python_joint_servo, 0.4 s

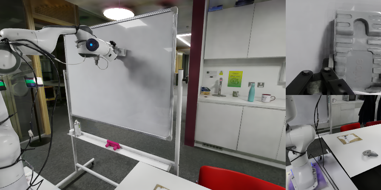R joints -10 -5 1 -95 87 154 7, 711 -70 788, 96 28 -1, 3 -7 100, 55. Camera -167 -781 668, 86 47 -20, 47 -88 -1
arm.servo_j([-0.179, -0.093, 0.026, -1.656, 1.523, 2.696, 0.122])
arm.gripper.move(0.055)

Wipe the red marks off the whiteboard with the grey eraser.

arm.servo_j([-0.229, -0.008, -0.022, -1.473, 1.353, 2.605, 0.309])
arm.gripper.move(0.015)
